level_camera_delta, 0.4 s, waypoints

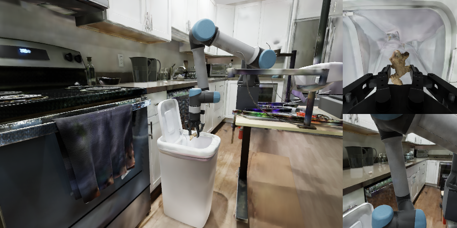R 148 395 1091, 0 100 0, 89 0 -45, 40. Camera 87, 0 23 97, 100 1 0

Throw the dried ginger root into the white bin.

R502500501500500500467
